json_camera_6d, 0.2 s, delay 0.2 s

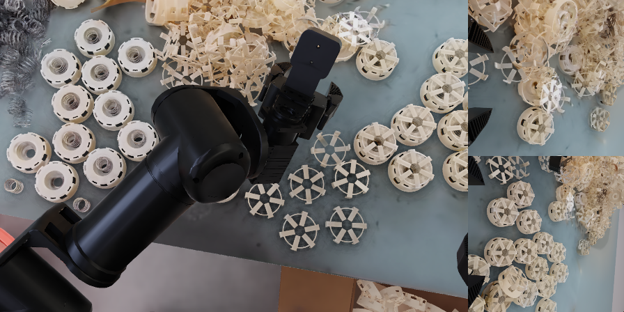R 344 92 600, -9 -64 76, 100 -8 6, 94. L 121 -122 736, 33 -45 83, 89 45 -10, 65. Camera 745, 0 -23 -97
{"right": {"position": [0.344, 0.092, 0.600], "rotation": [-0.026, -0.763, -0.645, 0.995, -0.080, 0.055], "gripper": 0.094}, "left": {"position": [0.121, -0.122, 0.736], "rotation": [0.327, -0.770, -0.548, 0.887, 0.451, -0.105], "gripper": 0.065}}

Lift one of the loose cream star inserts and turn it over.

{"right": {"position": [0.344, 0.092, 0.600], "rotation": [-0.026, -0.763, -0.645, 0.995, -0.080, 0.055], "gripper": 0.094}, "left": {"position": [0.128, -0.104, 0.756], "rotation": [0.330, -0.771, -0.545, 0.887, 0.451, -0.100], "gripper": 0.018}}
